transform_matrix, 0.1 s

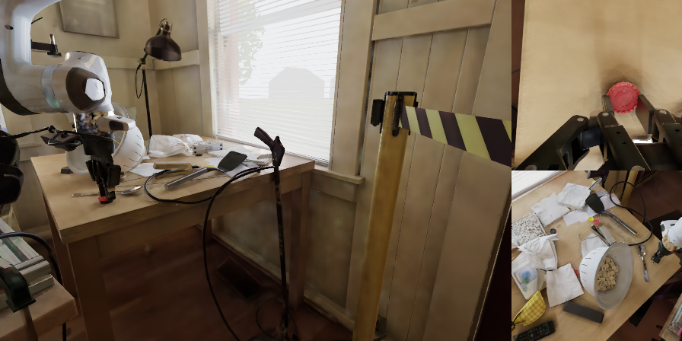R 294 11 20, 0 0 -100, 1 100 0, 30. Camera -25 -707 283, 78 56 -28, 58 -81 0
matrix: -1.000 0.007 -0.003 0.294 0.007 1.000 0.002 0.011 0.003 0.002 -1.000 0.020; gripper: 0.030

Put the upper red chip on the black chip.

matrix: -1.000 0.004 -0.004 0.297 0.004 1.000 0.001 0.011 0.004 0.001 -1.000 0.017; gripper: 0.015
